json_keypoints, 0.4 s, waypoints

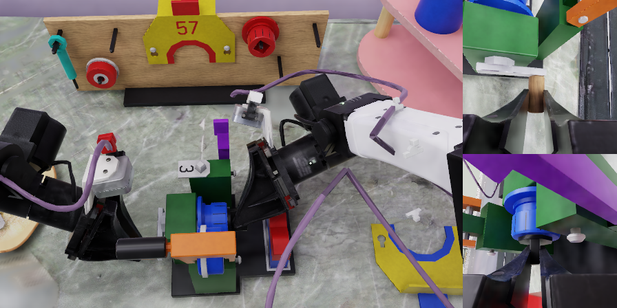R 257 -15 104, -35 90 -27, 67 4 -75, 10. L 207 128 114, -13 -87 -47, -94 -5 34, 19. Camera 5 -10 706, 51 1 -86, 1 -100 -1
{"right": {"points": [298.6, -122.8, 135.7, 247.0, -15.4, 114.9, 266.7, -14.3, 92.9]}, "left": {"points": [221.9, 232.8, 170.5, 188.6, 127.1, 120.7, 224.9, 128.8, 107.6]}}

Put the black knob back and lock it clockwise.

{"right": {"points": [302.3, -124.4, 133.5, 246.9, -16.7, 119.4, 276.1, -15.0, 86.5]}, "left": {"points": [223.1, 232.6, 168.0, 173.1, 125.6, 124.9, 244.2, 129.3, 99.4]}}
